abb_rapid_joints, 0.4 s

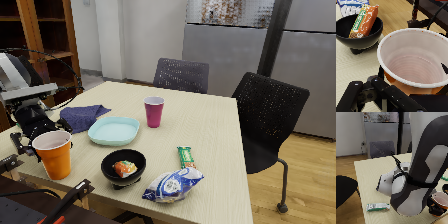R joints 49 48 -13 -120 -23 107 -17, 311 72 77, -31 -86 -42, -94 33 2, 80. Camera -2 -345 421, 86 28 -43, 33 -94 5
MoveAbsJ [49.5,48.1,-12.6,-120.1,-23.1,106.9,-17.0], vmax, fine, tool0;
g_MoveTo 79.7;

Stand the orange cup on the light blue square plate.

MoveAbsJ [49.9,41.2,-13.3,-123.7,-24.4,104.1,-17.3], vmax, fine, tool0;
g_MoveTo 79.9;
